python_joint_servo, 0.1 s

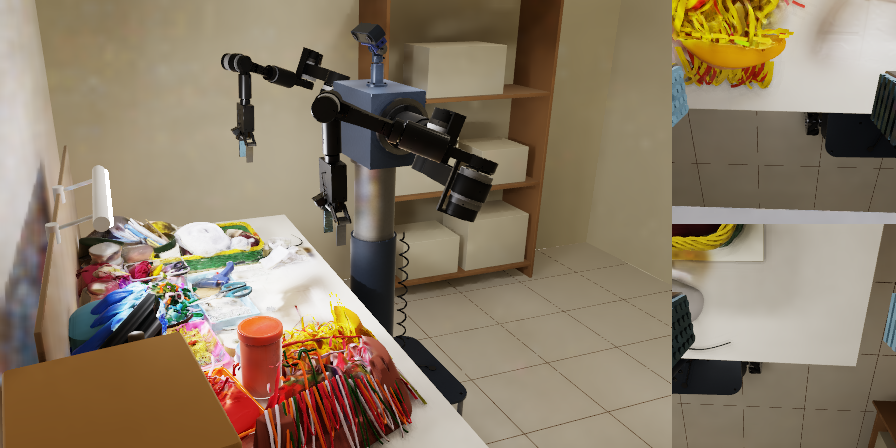R joints 20 7 -112 99 106 28, 379 -424 285, 4 1 -100, 4 -100 0, 84. L joints -22 6 -112 79 -110 152, 359 430 278, -3 0 -100, -3 -100 0, 84. Torso joints 243. Base. Camera 907 1841 872, -34 -87 -34, -93 36 0
right.servo_j([0.351, 0.122, -1.947, 1.730, 1.844, 0.485])
right.gripper.move(0.084)
left.servo_j([-0.379, 0.113, -1.947, 1.371, -1.928, 2.645])
left.gripper.move(0.084)
torso.move(0.243)
base.move(0.000, 0.000, 0.000)

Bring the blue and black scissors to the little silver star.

base.move(0.009, -0.005, 0.000)
